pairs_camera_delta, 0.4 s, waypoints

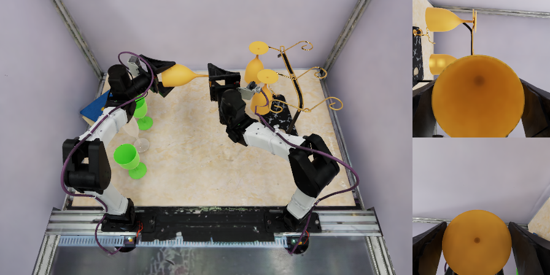R 24 -224 857, -6 -90 43, 6 42 90, 75. L -122 -230 868, 73 -59 34, -3 -53 -85, 86. Camera 954, -3 -48 -87

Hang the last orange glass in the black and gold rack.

R: position x=+0 y=+0 z=-3 rotation rx=+0.2 ry=+0.1 rz=-0.3 grip=-12 | L: position x=-51 y=+42 z=-29 grip=+1
